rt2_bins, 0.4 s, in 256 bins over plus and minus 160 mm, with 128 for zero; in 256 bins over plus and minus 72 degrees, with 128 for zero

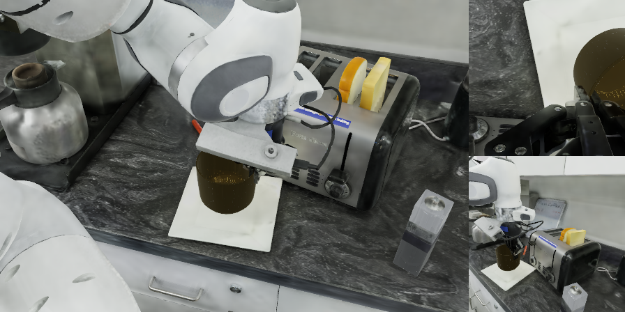R 368 -124 119, 13 5 -99, 9 99 6, 5. Camera -210 -244 700, 71 19 -68, 26 -96 0

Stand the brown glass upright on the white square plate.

0 128 127 118 129 128 128 255
